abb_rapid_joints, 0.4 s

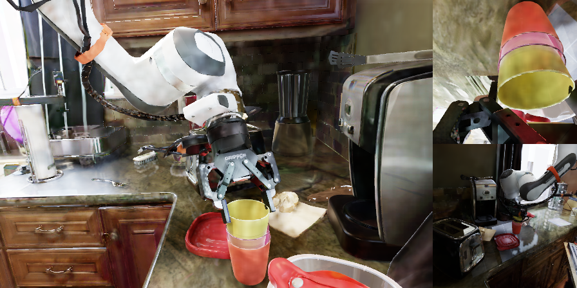R joints 6 0 -3 -130 -36 115 128, 479 -88 128, -12 -53 -84, 97 -24 1, 77. Camera 231 -399 365, 51 82 -27, 84 -54 -5
MoveAbsJ [6.5,0.4,-2.7,-129.6,-35.8,115.4,127.6], vmax, fine, tool0;
g_MoveTo 76.9;

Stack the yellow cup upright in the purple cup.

MoveAbsJ [6.0,1.5,-3.0,-130.7,-36.9,118.9,128.9], vmax, fine, tool0;
g_MoveTo 37.1;
